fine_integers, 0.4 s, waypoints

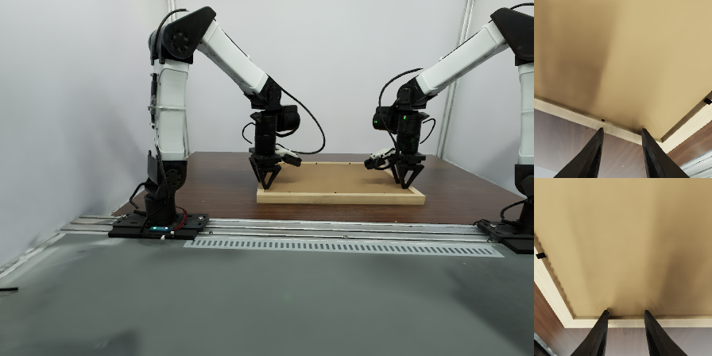R 238 -214 36, -1 -2 -100, 100 1 -1, 44. L 209 187 39, 8 5 -100, -92 -38 -9, 49. Camera -560 130 303, 95 6 -31, 6 -100 0
23828,-21352,3648,22097,22247,-325,4410,20854,18682,3911,-25377,17025,-662,4859

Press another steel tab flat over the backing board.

27899,-21347,6427,22910,21178,295,4355,20402,18766,2982,-25159,17463,-185,4892
